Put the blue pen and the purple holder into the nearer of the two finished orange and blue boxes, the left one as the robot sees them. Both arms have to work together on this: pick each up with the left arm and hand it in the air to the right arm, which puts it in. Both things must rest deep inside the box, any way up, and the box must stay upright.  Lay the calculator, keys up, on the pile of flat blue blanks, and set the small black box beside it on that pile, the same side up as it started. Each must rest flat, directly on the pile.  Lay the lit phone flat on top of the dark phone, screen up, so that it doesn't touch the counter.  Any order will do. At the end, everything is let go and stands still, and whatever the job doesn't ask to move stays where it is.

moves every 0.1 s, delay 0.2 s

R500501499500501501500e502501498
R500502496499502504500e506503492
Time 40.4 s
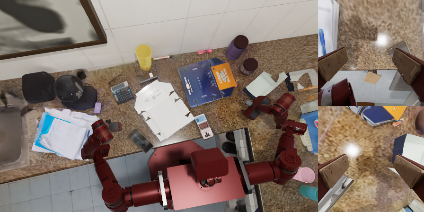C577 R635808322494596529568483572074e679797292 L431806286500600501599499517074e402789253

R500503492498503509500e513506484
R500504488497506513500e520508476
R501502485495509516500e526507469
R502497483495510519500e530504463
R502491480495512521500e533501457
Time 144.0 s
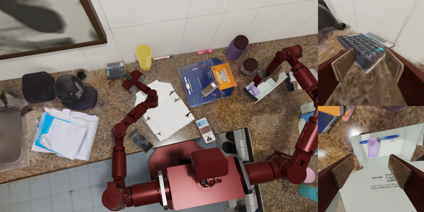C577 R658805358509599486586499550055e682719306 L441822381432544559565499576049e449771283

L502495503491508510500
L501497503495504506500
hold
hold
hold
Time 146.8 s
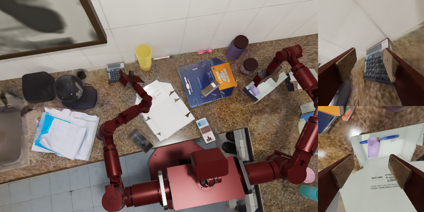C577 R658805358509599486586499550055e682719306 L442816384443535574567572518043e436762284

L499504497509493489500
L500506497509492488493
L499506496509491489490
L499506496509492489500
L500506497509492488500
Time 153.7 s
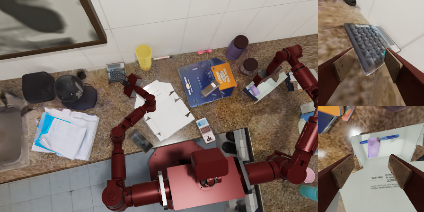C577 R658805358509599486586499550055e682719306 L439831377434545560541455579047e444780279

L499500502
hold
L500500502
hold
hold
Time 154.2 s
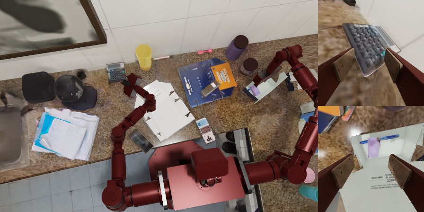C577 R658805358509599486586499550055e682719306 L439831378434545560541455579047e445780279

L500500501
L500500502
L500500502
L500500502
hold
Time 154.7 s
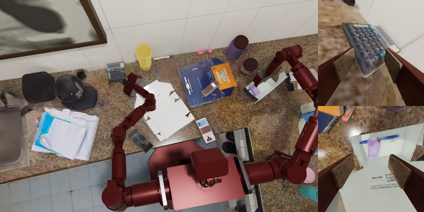C577 R658805358509599486586499550055e682719306 L439831378434545560541455579047e445780279

L499500501
L499500501
L500500502
hold
L500500500
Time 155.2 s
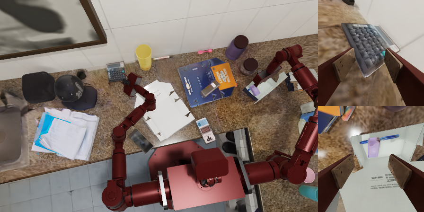C577 R658805358509599486586499550055e682719306 L439831379434545560541455579047e446780279

hold
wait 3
L501500502
L501500503
L501499503499500500500
L501498502
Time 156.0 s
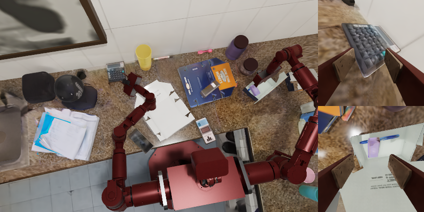C577 R658805358509599486586499550055e682719306 L439831379434545560541455580048e447780279

L502497502499501500500
L502496503498502501500
L501495503497502501500
L501494502497502501500
L500494502498502502500
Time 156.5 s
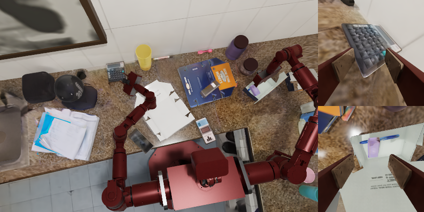C577 R658805358509599486586499550055e682719306 L439831379434547558542459581049e448779280

L500494502498502502500
L501496502
L501498502
L501498502
L500498502
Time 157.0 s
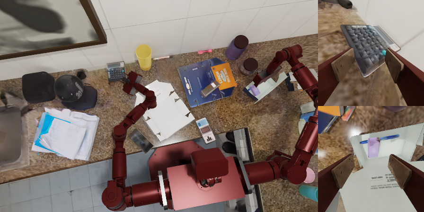C577 R658805358509599486586499550055e682719306 L439829379434549557545464582049e447777280

L500499502
L501499502
L501498501
L500498501
L500498502
L501498502
L501495502498502503500
L501492503495503505500
L502491503494504506500
L503491503494506507500
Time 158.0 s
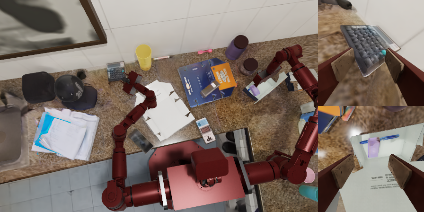C577 R658805358509599486586499550055e682719306 L439828380434549557546467582049e447776281

L503491503493507509500
L503491503492508511500
L502494503495505506507
L501497502
L501499502
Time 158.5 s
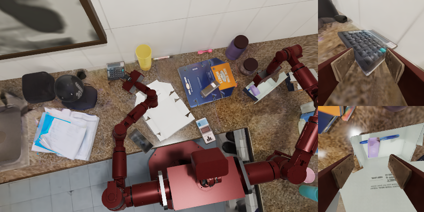C577 R658805358509599486586499550055e682719306 L440824380433546558559486580050e449774282

L500499502
L501499502
L501499502
L501499502
L501499502
L502497502497504504500
L502494502494506508500
L502493503493507509500
L503494503493507509500
L502495503493507509500
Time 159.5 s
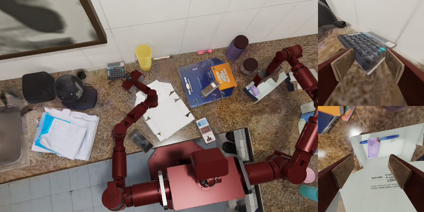C577 R658805358509599486586499550055e682719306 L441822381432545558564497577050e449773282

L502495503493507509500
L502497502497504505500
L501499502
hold
hold
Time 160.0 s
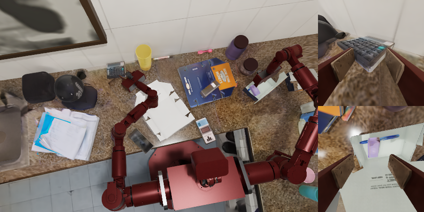C577 R658805358509599486586499550055e682719306 L441820381432542560570513570050e448771283

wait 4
L502499502497503504506
L502498502494506507500
L502497502494506507500
L502497503495506507500
L502497503495506507500
L501497502494506507500
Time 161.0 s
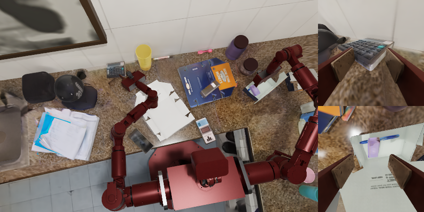C577 R658805358509599486586499550055e682719306 L442819382432540562573525564050e448770283

L501498502496503504500
hold
hold
hold
hold
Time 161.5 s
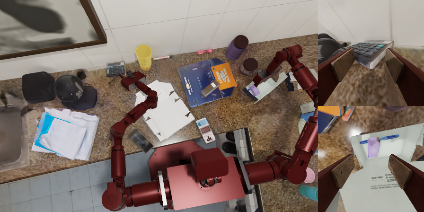C577 R658805358509599486586499550055e682719306 L442818382433539563574535558049e447769284

L501500501498503502500
L501499502496505505500
L500498503495506506505
L501498502494506506500
L501498502495506506500
L500498502495506506500
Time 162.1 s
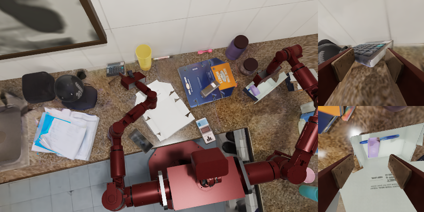C577 R658805358509599486586499550055e682719306 L442817383434538565574544550049e446768284

L501499502497503504500
hold
hold
hold
hold
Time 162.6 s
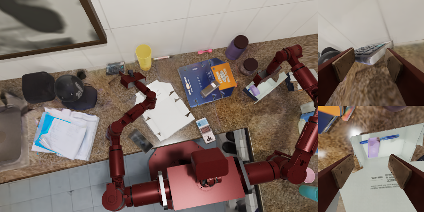C577 R658805358509599486586499550055e682719306 L442816384435536567573552543048e444767284

L501501500498503502500
L501500501496505504500
L500499502496505504500
L501500501497505505500
L500500501497506505505
L500500501496506505500
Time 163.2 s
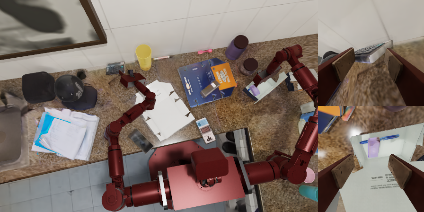C577 R658805358509599486586499550055e682719306 L442815384437535569572558537048e443766284

L500500501497503503500
hold
hold
hold
hold
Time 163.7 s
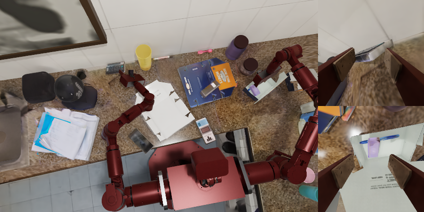C577 R658805358509599486586499550055e682719306 L442815384439534571571564530047e440765284

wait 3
L501501500498503502500
L501500501497505504500
L500500501497506504504
L500500501496506504500
L500500501496505505500
L500500500497506505500
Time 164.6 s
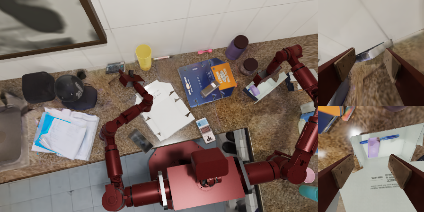C577 R658805358509599486586499550055e682719306 L442814385441534573568569523045e437763284

L501501500498504502500
hold
hold
hold
L500501500498503502500
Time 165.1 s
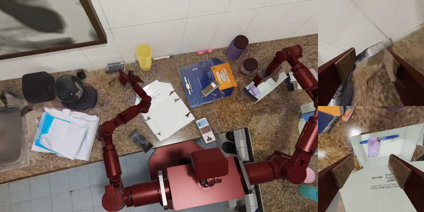C577 R658805358509599486586499550055e682719306 L442814385444534576565574516044e434762284

L500501500497505505500
L500500501497505505504
L500500501497506505500
L500500500497506505500
L499501500497506505500
L500501500498503502500
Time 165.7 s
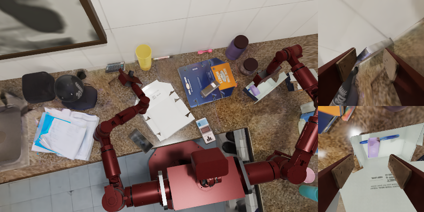C577 R658805358509599486586499550055e682719306 L441814385448532579560580507042e432760283

hold
hold
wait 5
L500502500498503503505
L499501500497506505500
L499500500497507505504
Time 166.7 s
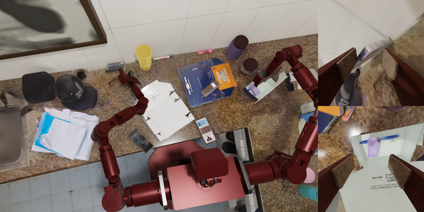C577 R658805358509599486586499550055e682719306 L441813385450532580556583502041e429759283

L499501500497507506500
L499501500497507506504
L499500500497507505500
L499501500498504503500
hold
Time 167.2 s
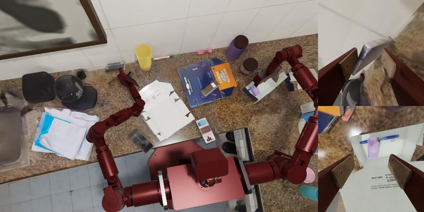C577 R658805358509599486586499550055e682719306 L441813385456531584548588493038e425757282

hold
L501502499
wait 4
L500501500498505504504
L499501500497509507500
L498501499497510508504
L498501499497510509500
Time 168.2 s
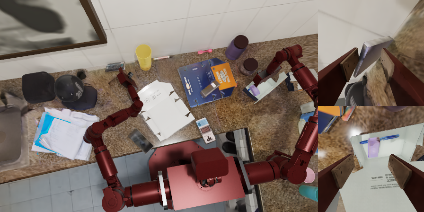C577 R658805358509599486586499550055e682719306 L441812385460530587541591487035e422755281

L498501499497510509504
L498501499498510509500
L499501500499505504500
hold
hold
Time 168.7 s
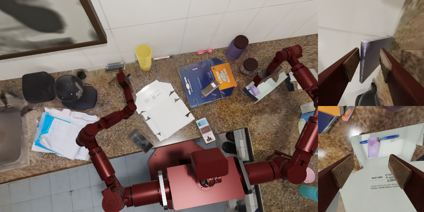C577 R658805358509599486586499550055e682719306 L440812385471528592522595478031e416752279

L500502499
L500502499
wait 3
L500499498
L501496497
L500495501500500500514
L498494505
L497503503494504502492
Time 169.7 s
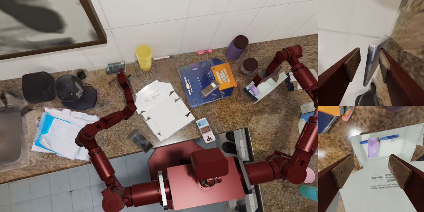C577 R658805358509599486586499550055e682719306 L441813384472530591523594476035e415751279

L496511501488507503488
L497506501493504501500
L497506500493504501500
L495512500488507502500
L496507501493504501500
